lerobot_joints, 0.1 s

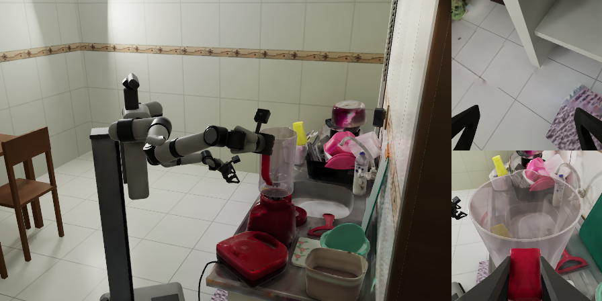R joints -6 85 40 -67 52 23 -98, 463 -562 414, 66 68 -33, 72 -70 -1, 26. L joints 7 11 2 -98 -6 40 -3, 592 286 -86, 75 15 -65, 0 -97 -23, 89. Torso joints 695. Base. Camera 9 -1764 857, 23 91 -34, 97 -25 0
{"right_j1.pos": -5.7, "right_j2.pos": 84.6, "right_j3.pos": 39.6, "right_j4.pos": -66.7, "right_j5.pos": 52.1, "right_j6.pos": 22.6, "right_j7.pos": -97.8, "right_grip.pos": 29, "left_j1.pos": 6.8, "left_j2.pos": 11.3, "left_j3.pos": 2.4, "left_j4.pos": -98.3, "left_j5.pos": -5.9, "left_j6.pos": 40.1, "left_j7.pos": -2.7, "left_grip.pos": 99, "t1.pos": 694.5, "forward.pos": 0.0, "left.pos": 0.0, "turn_left.pos": 0.0}

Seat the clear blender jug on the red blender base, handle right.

{"right_j1.pos": -3.7, "right_j2.pos": 84.9, "right_j3.pos": 41.1, "right_j4.pos": -67.2, "right_j5.pos": 52.2, "right_j6.pos": 22.5, "right_j7.pos": -97.7, "right_grip.pos": 0, "left_j1.pos": 6.8, "left_j2.pos": 11.3, "left_j3.pos": 2.4, "left_j4.pos": -98.3, "left_j5.pos": -5.9, "left_j6.pos": 40.1, "left_j7.pos": -2.7, "left_grip.pos": 99, "t1.pos": 694.5, "forward.pos": 0.0, "left.pos": 0.0, "turn_left.pos": 0.0}
